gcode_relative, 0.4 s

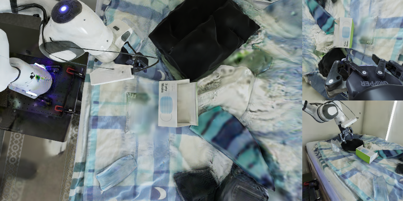R 533 53 254, 39 -8 -92, -90 -23 -37, 87. Camera 632 -142 969, -3 14 -99, 98 19 0

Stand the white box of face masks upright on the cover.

G91 G1 X43.8 Y-27.7 Z-9.2 A2.3 B9.7 C-1.5 S87.2
